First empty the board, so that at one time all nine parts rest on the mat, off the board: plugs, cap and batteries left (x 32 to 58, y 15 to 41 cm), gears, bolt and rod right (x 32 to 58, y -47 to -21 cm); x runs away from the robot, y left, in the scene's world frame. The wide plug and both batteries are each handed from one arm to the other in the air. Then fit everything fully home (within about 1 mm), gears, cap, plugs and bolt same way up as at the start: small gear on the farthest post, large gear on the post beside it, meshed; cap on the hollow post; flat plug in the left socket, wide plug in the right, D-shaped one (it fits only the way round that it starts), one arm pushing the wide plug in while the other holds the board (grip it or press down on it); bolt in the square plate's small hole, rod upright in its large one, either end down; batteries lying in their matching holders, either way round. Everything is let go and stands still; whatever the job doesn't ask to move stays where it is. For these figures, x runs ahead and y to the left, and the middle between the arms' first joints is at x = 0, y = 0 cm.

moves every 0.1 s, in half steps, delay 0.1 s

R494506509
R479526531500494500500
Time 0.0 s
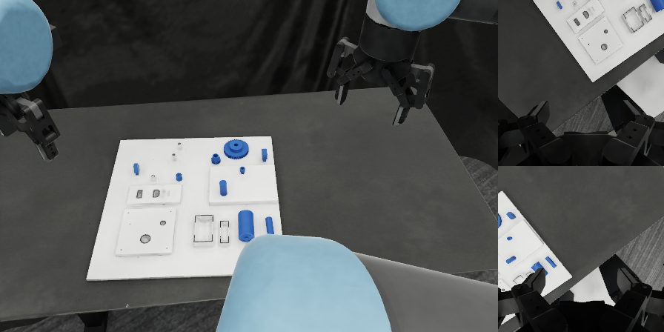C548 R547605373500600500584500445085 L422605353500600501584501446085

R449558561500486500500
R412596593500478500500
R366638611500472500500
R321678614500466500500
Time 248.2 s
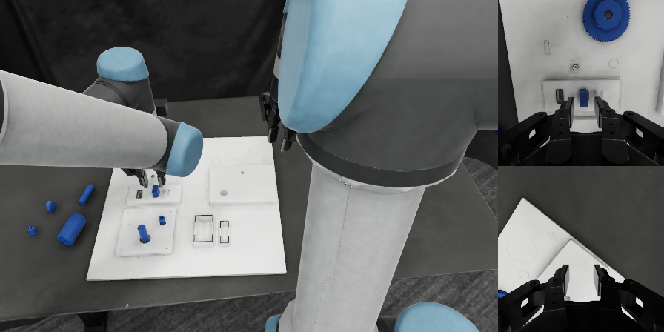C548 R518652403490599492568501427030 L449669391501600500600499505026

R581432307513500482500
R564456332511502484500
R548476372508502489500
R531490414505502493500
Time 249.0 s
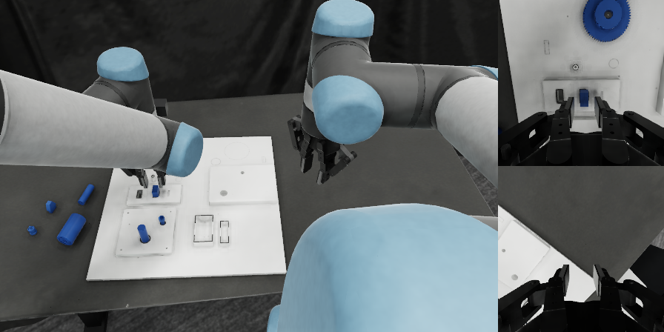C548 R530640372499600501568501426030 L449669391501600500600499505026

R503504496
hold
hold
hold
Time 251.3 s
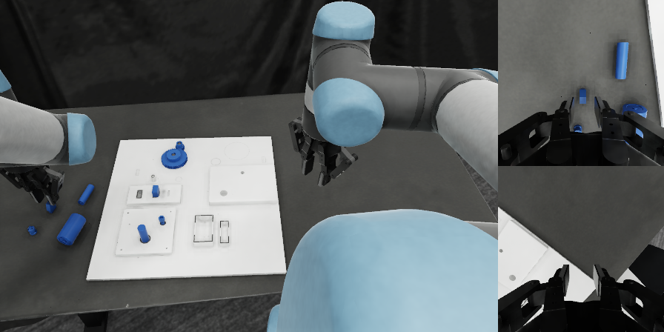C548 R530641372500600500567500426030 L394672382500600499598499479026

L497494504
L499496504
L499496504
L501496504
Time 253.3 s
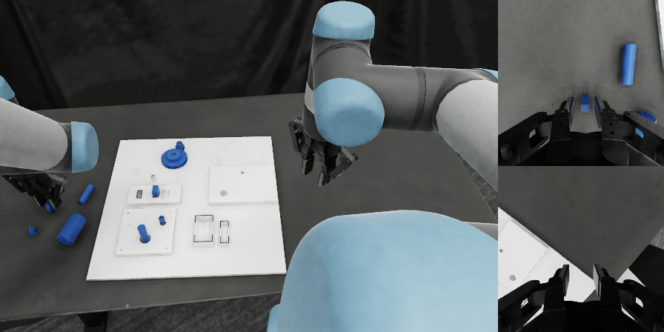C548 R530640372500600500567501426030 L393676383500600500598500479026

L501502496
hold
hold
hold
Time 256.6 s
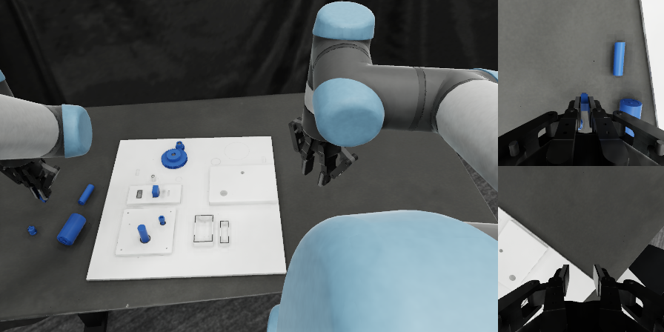C548 R530641372500600500567500426030 L393667382500600499598500479009

hold
hold
hold
hold
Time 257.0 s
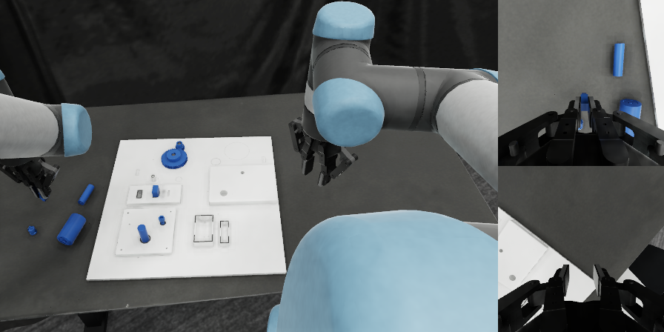C548 R530641372500600500567500426030 L393667382500600500598500479009

L506502503
L523502508495496503491
L550504516493492507491
L581506526489486514491
L610508533487482520491
L636508535485478528491
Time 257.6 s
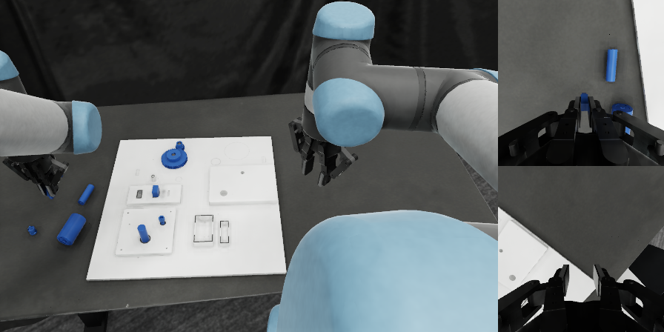C548 R530641372500600500567500426030 L398667384498600498598502482009

L655508534487476532491
L667506530492474537491
L672502525495474540491
L667500518502476539491
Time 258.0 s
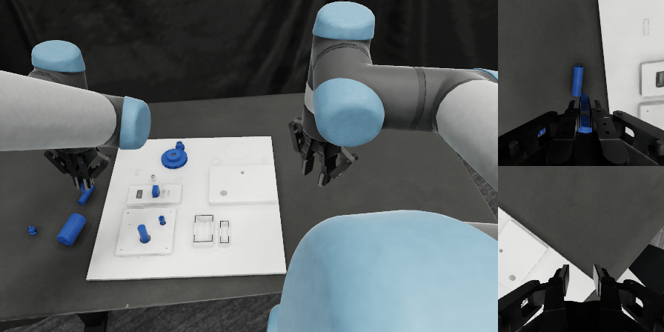C548 R530641372500600500567500426030 L416667388486599491599514492009

L654498511504480537491
L631498508507484532491
L599498502506488523491
L565500501503494517491
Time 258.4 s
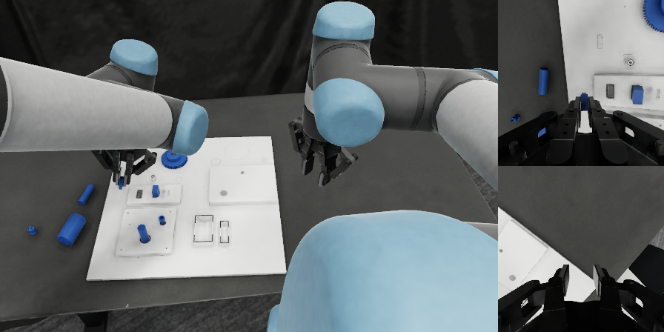C548 R530641372500600500567500426030 L435666390472595491596528501009

L536502500502496511491
L518504499
L508506499
L504506499
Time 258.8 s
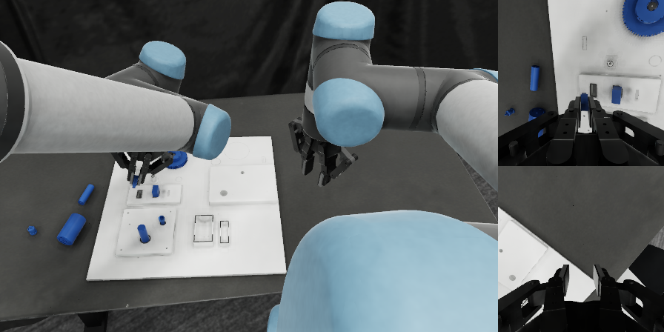C548 R530641372500600500567500426030 L440666390467594492594533503009

L502506498
L502504498
hold
hold
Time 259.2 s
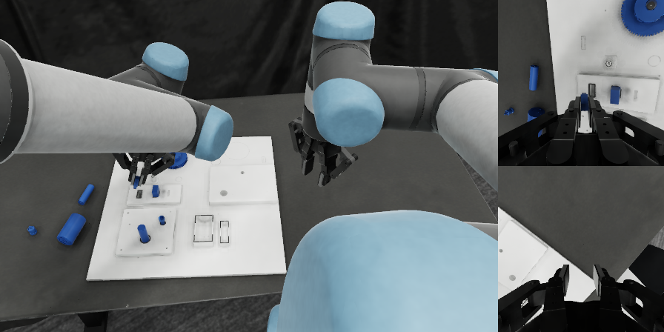C548 R530641372500600500567500426030 L441666390466594492594534503009

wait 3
L498506500
L500512500
L500518500
L498524500
L498522498
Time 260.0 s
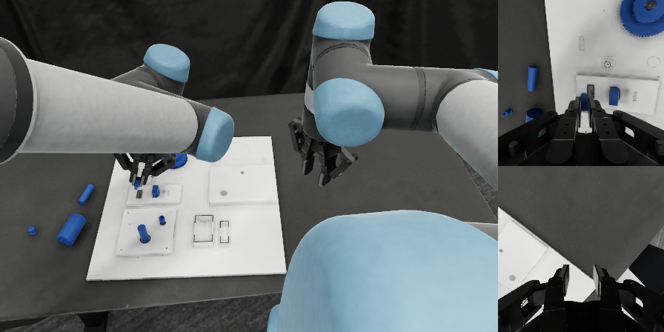C548 R530641372500600500567500426030 L441667391466594492594534503009

L498522498
L496522497
L497520495
L497520495
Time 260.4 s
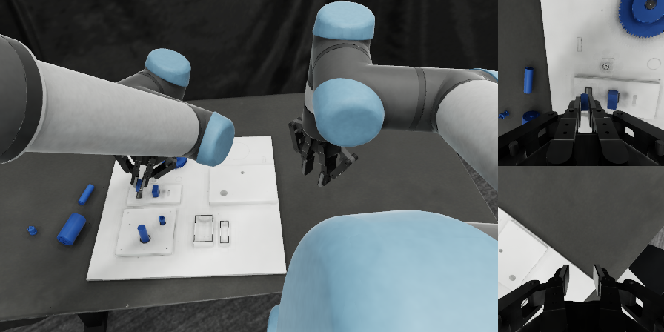C548 R530641372500600500567500426030 L441670391466594492594534504009

L497520495
L497516495
L497514495
L497512495
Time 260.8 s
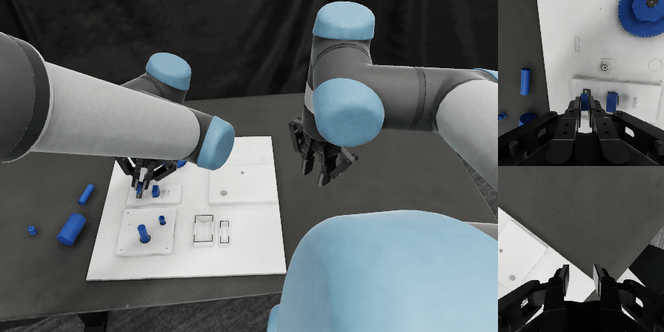C548 R530641372500600500567500426030 L441671391466594492594534504009

L497512495
L497512495
L497512495
L497512495
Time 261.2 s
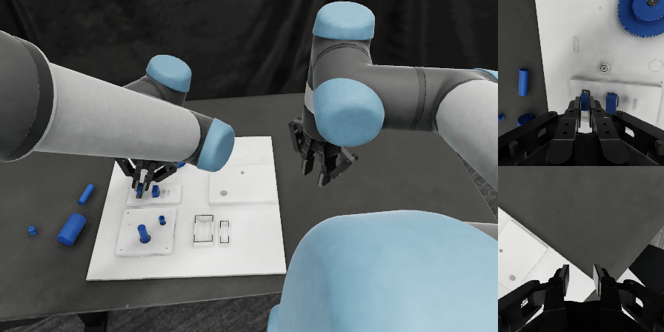C548 R530641372500600500567500426030 L441672391466594492594534504009

L496510497
L496508499
L498506502
L498504502
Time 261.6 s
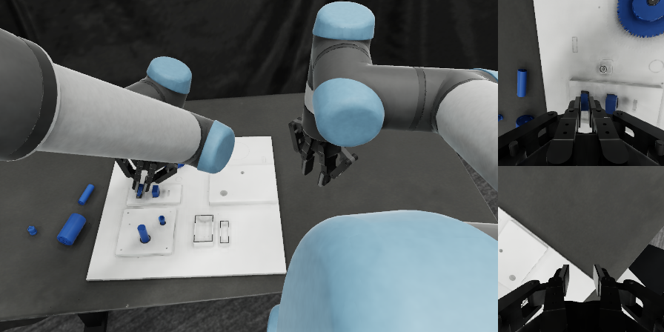C548 R530641372500600500567500426030 L441673391466594492594534503009

L500504502
L502502500
L502502500501500496491
L504500501
L502500500502500488491
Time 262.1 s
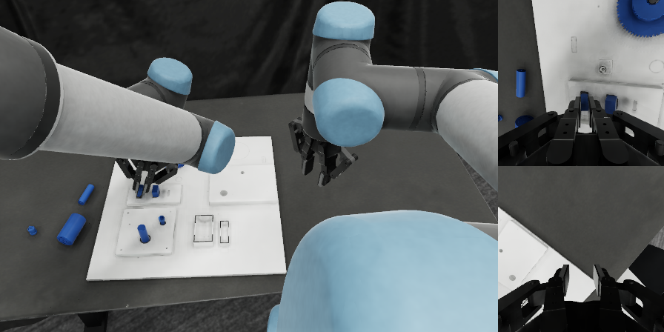C548 R530641372500600500567500426030 L442674391466594491594534503009

L500500500505500485491
L500500500506500479491
L498500500506500477491
L498500500506500479491
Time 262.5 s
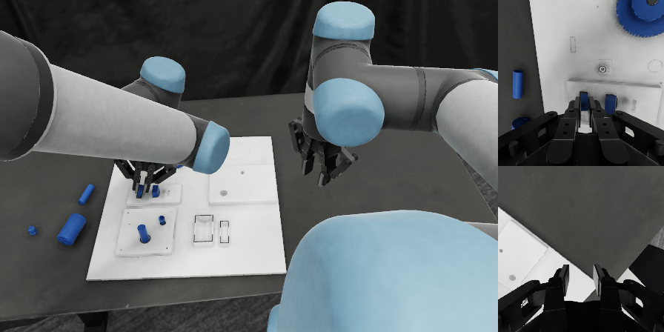C548 R530641372500600500567500426030 L441674391471595492596529504009

L498500500506500479491
L498500500505500481491
L498500500505500483491
L498500500504500487491
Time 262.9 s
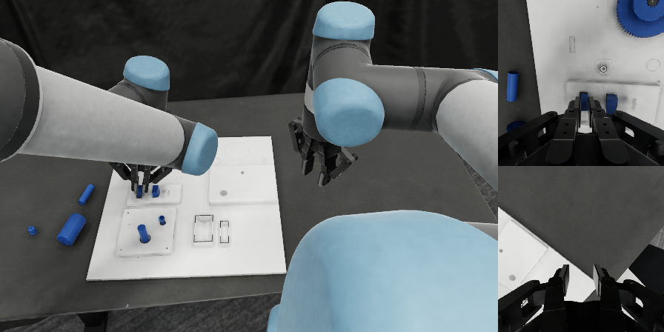C548 R530641372500600500567500426030 L441674391479598494598521504009

L498500500504500490491
L500498500503500494491
hold
hold
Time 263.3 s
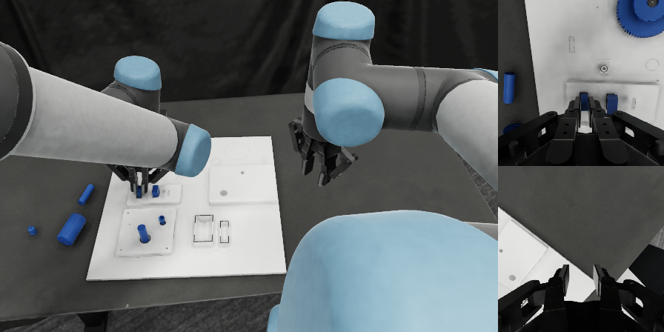C548 R530641372500600500567500426030 L441674391483598495598517504009

hold
L500498500503500492491
L498500500504500488491
L498500500505500485491
L496500499505500481491
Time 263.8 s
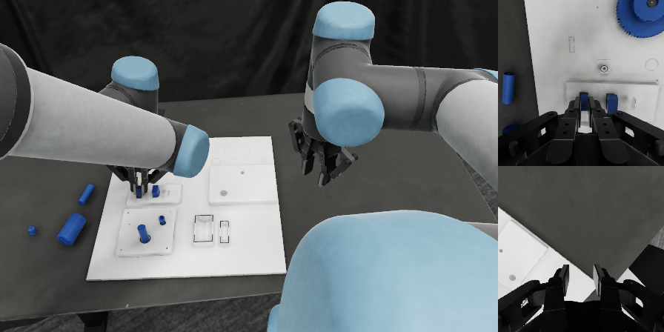C548 R530641372500600500567500426030 L441675391485599495599515504009

L496500499505500481491
L496500499508500479491
L496500499508500479491
L496500499508500479491
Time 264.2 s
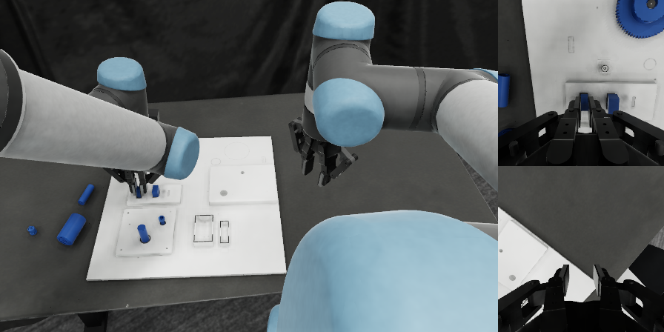C548 R530641372500600500567500426030 L440675390492600497600508505009

L496500499505500485491
L498502500504500488491
L498502500503500492491
L498504500
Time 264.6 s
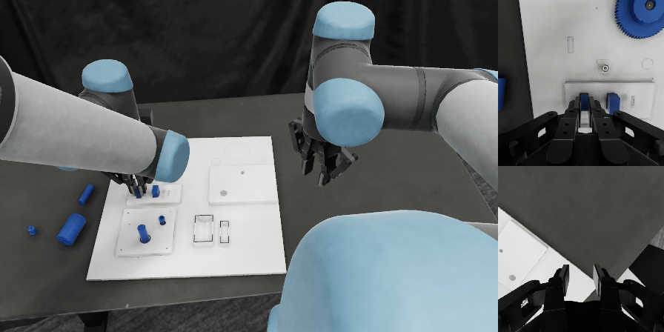C548 R530641372500600500567500426030 L440675390499600499600501505009

L498504500
L498504500
hold
hold
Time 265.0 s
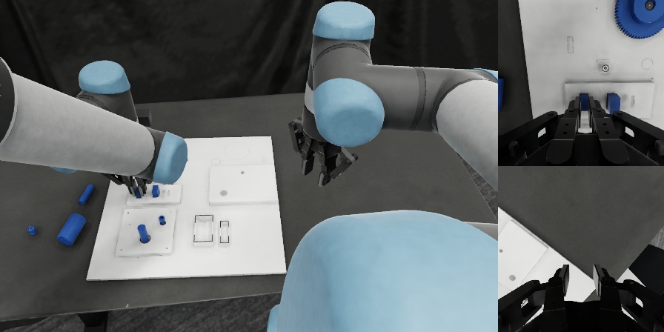C548 R530641372500600500567500426030 L440676390500600500600500505009

L500502500500500500515
L500502500500500500515
L500502500500500500515
L498500500500500500515
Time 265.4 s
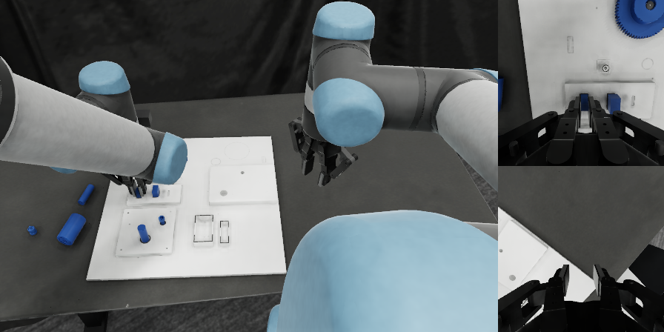C548 R530641372500600500567500426030 L440676390500600500600500505014

L500500500500500500505
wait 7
L498488500
L498476500
L500464500
